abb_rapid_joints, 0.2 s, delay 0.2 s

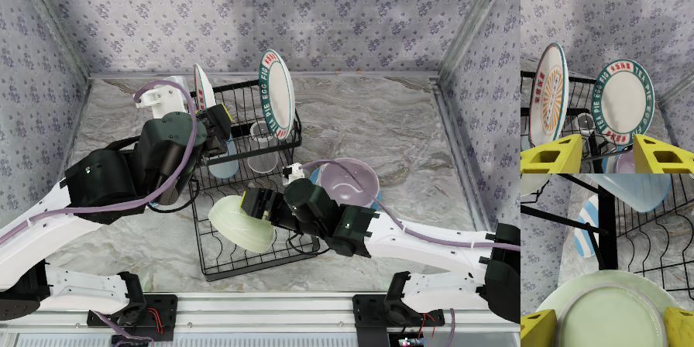R joints 61 68 40 -2 6 65, 192 16 180, 50 70 -51, 13 -64 -76, 69. L joints -68 68 93 -51 -48 -50, 230 94 440, 92 -24 -31, -7 -88 48, 30. Camera -186 3 947, 51 1 -86, 0 -100 -1
T_ROB_R: MoveAbsJ [61.4,68.4,40.0,-2.3,5.9,65.4], vmax, fine, tool0;
T_ROB_R: g_MoveTo 68.9;
T_ROB_L: MoveAbsJ [-67.9,68.1,92.6,-50.7,-47.9,-50.0], vmax, fine, tool0;
T_ROB_L: g_MoveTo 29.9;

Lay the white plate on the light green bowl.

T_ROB_R: MoveAbsJ [80.2,98.0,71.0,-6.4,38.9,48.6], vmax, fine, tool0;
T_ROB_R: g_MoveTo 58.1;
T_ROB_L: MoveAbsJ [-64.1,75.6,107.4,-73.0,-44.1,-41.1], vmax, fine, tool0;
T_ROB_L: g_MoveTo 30.0;
